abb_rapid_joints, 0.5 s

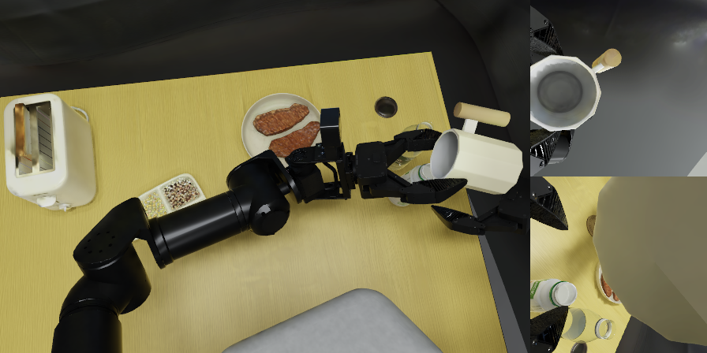R joints 22 -25 -39 -129 -6 43 84, 334 -323 232, 48 70 -53, 76 -63 -14, 92. L joints -55 12 -85 -84 84 -10 -32, 339 -304 383, -11 -94 31, -87 24 43, 81. Camera 183 29 1017, 26 -4 -96, -13 -99 0
T_ROB_R: MoveAbsJ [21.7,-24.7,-39.2,-129.4,-5.7,43.0,84.4], vmax, fine, tool0;
T_ROB_R: g_MoveTo 92.4;
T_ROB_L: MoveAbsJ [-55.4,11.5,-85.2,-84.0,84.3,-9.9,-32.4], vmax, fine, tool0;
T_ROB_L: g_MoveTo 80.8;

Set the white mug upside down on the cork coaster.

T_ROB_R: MoveAbsJ [22.7,-27.2,-37.3,-112.8,-33.2,34.2,88.5], vmax, fine, tool0;
T_ROB_R: g_MoveTo 92.0;
T_ROB_L: g_MoveTo 40.4;
